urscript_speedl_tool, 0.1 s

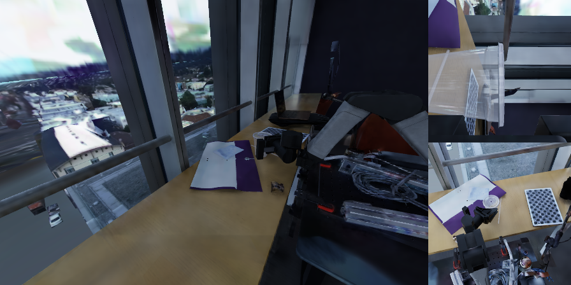R 301 297 666, -6 -1 100, 0 -100 -1, 25. Camera 412, -3 41 91, 100 7 0

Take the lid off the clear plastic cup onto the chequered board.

speedl(in_tool([0.014, 0.003, 0.027, 0.00, 0.00, 0.00]), a=5)
rq_move(168)
